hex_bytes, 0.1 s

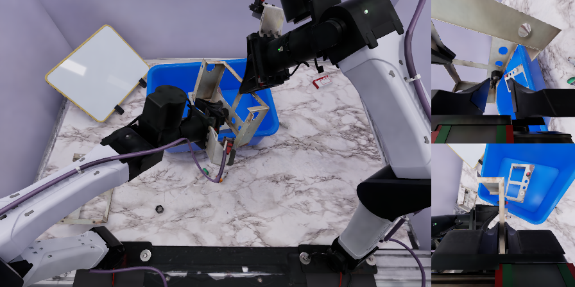R 72 400 355, -55 75 37, 81 39 43, 11. L 10 494 335, 80 42 44, -16 84 -52, 50. Camera 715, 1 89 47, 100 -1 0

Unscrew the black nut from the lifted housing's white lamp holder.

800800800800800800FFF7FD7FF7F9800800800716
